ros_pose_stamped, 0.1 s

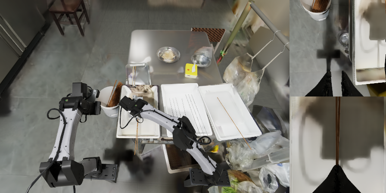R 344 104 73, 44 0 -90, 2 -100 2, 2. L 281 315 215, 40 -14 -90, -2 -99 15, 18. Camera -105 41 951, 55 3 -84, 5 -100 0
right_pose: {position: {x: 0.3439, y: 0.1039, z: 0.0728}, orientation: {x: 0.974, y: 0.014, z: 0.228, w: 0.006}}
right_gripper: {position: 0.0023}
left_pose: {position: {x: 0.2806, y: 0.3148, z: 0.2146}, orientation: {x: 0.976, y: 0.006, z: 0.206, w: 0.074}}
left_gripper: {position: 0.0181}

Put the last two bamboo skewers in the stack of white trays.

right_pose: {position: {x: 0.3443, y: 0.1017, z: 0.1084}, orientation: {x: 0.965, y: 0.016, z: 0.261, w: -0.001}}
right_gripper: {position: 0.0000}
left_pose: {position: {x: 0.2808, y: 0.3146, z: 0.2146}, orientation: {x: 0.976, y: 0.006, z: 0.206, w: 0.074}}
left_gripper: {position: 0.0175}
